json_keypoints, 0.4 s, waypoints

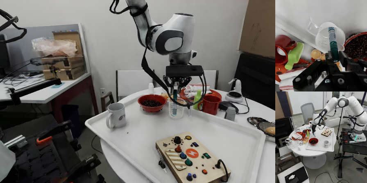R 690 -11 138, 17 17 -97, -65 76 2, 20. Camera 136 -378 417, 59 71 -39, 75 -66 -6
{"arm": {"points": [669.7, -31.3, 254.8, 702.7, -26.4, 137.9, 677.0, 3.7, 138.6]}}

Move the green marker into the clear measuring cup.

{"arm": {"points": [681.1, -30.4, 245.5, 710.2, -18.5, 129.2, 697.0, -3.2, 129.2]}}
